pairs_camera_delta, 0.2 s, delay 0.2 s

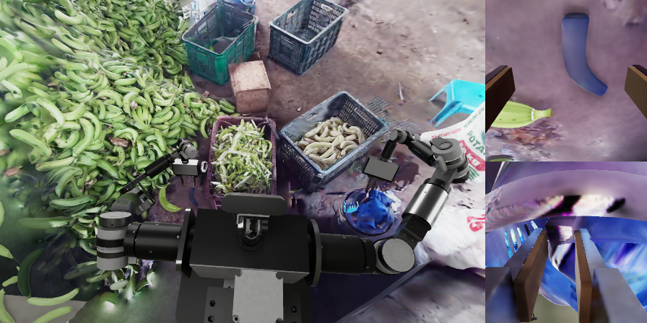R 629 143 1353, -24 90 37, 93 32 -17, 15. L -311 123 1573, -2 74 67, 100 6 -3, 66. Camera 1527, 1 -50 -87

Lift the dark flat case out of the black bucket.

R: position x=-2 y=-6 z=-5 rotation rx=-0.1 ry=+0.0 rz=+0.0 grip=-8 | L: position x=+0 y=+0 z=+0 grip=+1
